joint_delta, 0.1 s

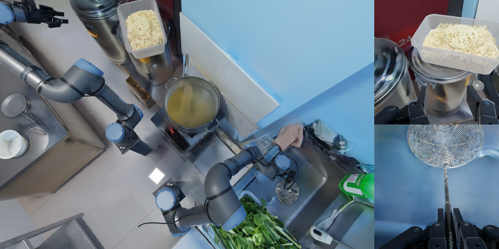R joints -102 -127 -92 -44 72 65, 633 -607 171, 5 -34 -94, -98 -19 1, 13. L joints 14 -109 -51 -138 41 124, 199 826 656, 81 -11 -58, -14 -99 0, 50. Camera 182 -223 1510, 16 19 -97, 77 -64 0

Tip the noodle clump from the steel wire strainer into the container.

R501493497505500500487 L500500500500500500501
